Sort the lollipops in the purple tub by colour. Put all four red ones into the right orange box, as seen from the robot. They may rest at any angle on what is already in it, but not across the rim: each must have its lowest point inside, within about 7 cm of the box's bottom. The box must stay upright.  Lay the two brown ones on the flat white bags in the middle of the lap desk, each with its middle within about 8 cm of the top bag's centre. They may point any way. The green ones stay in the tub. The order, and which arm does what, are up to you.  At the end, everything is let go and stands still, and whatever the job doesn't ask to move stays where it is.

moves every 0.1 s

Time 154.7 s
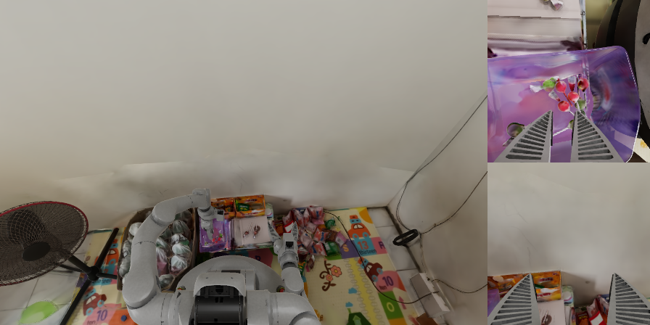C550 R548778384501536593600500499119e531754222 L453852399506598479499479402033e427710360

hold
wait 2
L501511499500498503500
L502522497500496506500
L501523495500497505500
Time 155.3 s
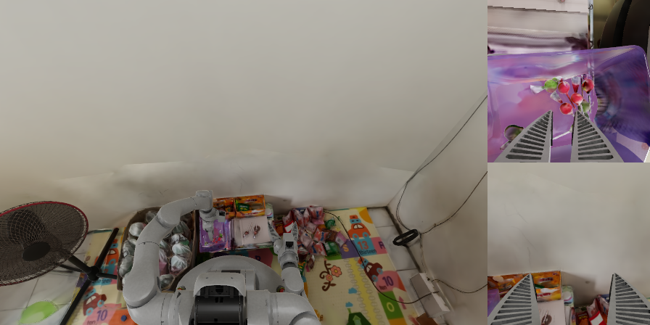C550 R548778384501536593600500499119e531754222 L454858399502598480503480402033e431714359

L501518495500498503500
L499513497
L499510497
L499505499500499501475
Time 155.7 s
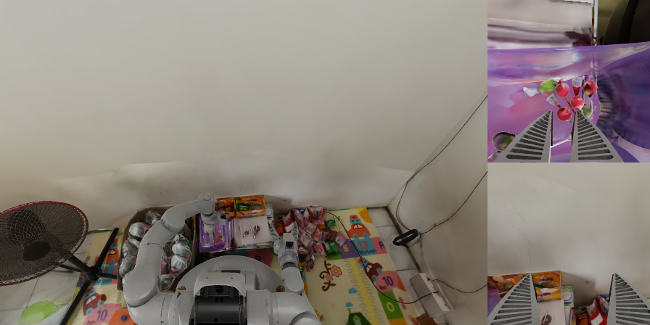C550 R548778384501536593600500499119e531754222 L454862397501598480504480402027e435718358

L500502500500500501475
L500500500500500500488
L499500499499500500489
L499500500499500500489
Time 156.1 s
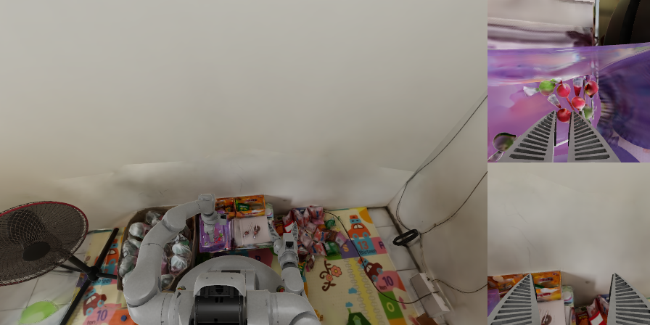C550 R548778384501536593600500499119e531754222 L454863398500598480504480402021e435718358

L500490502
L500479503
L499464508503499500490
L499454511505498499490
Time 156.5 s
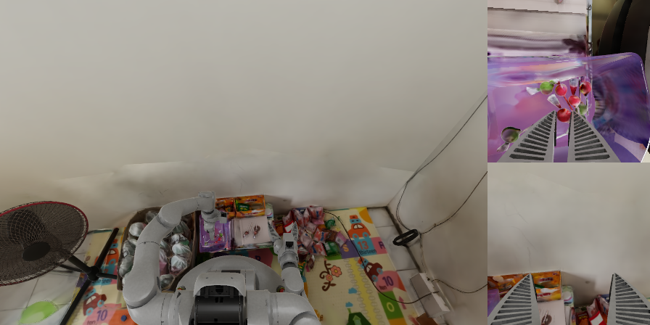C550 R548778384501536593600500499119e531754222 L455854398501598481503481402021e429710359

L501445513510498497490
L502442514514498495490e438451495
L501444511514498495490e439460488
L497451509514498496490
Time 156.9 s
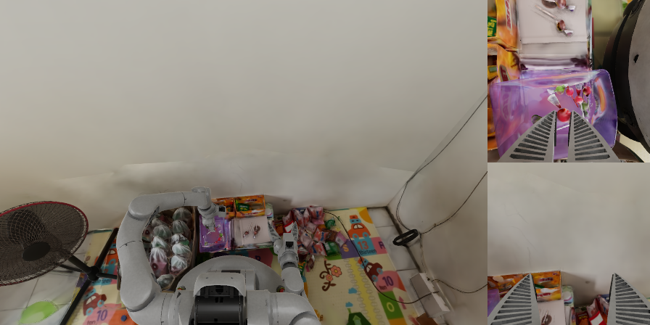C550 R548778384501536593600500499119e531754222 L458833402508600499503499400021e410693358

L497472504508499498490
L496489502
L497498501
L498500501
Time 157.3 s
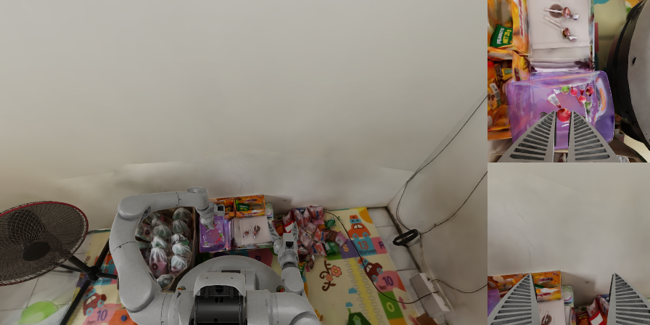C550 R548778384501536593600500499119e531754222 L457828403509600504504504400021e404689356

L498500501
L497500501
L498500500
hold
hold
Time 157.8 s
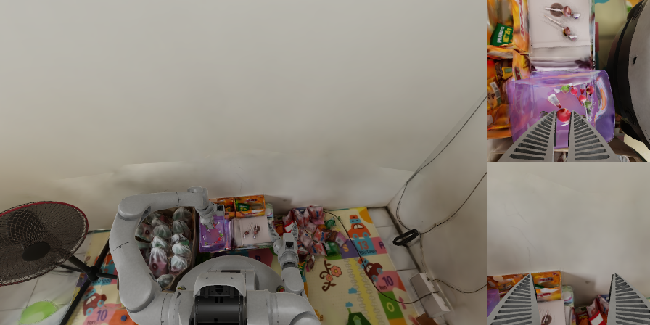C550 R548778384501536593600500499119e531754222 L457828403509600504504504400021e404689356

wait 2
L511500510503501499490
L522500521506502498490
L524501522506503498490
L525502522507504498490
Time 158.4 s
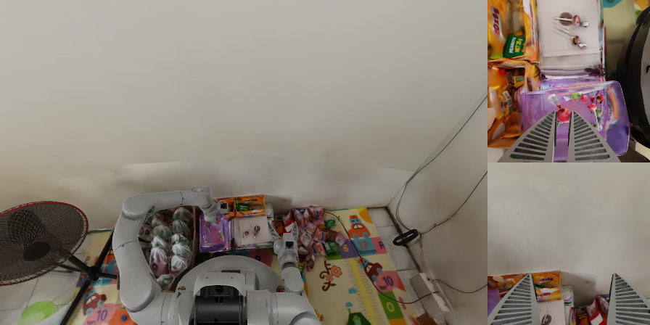C550 R548778384501536593600500499119e531754222 L463828410510599510502510401021e408691358

L529501525508504498490
L530501524508504498490
L530501525508504498490
L531501525508504498490
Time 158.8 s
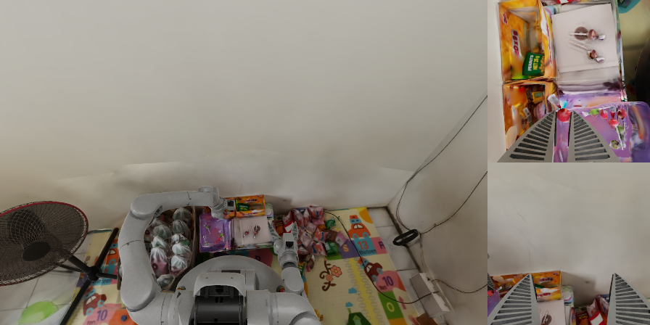C550 R548778384501536593600500499119e531754222 L473828421513597520499521402021e413693359

L531501524508504498490
L531501524508504498490e515515503
L531501525508504498490e515516502
L528504522506504498490
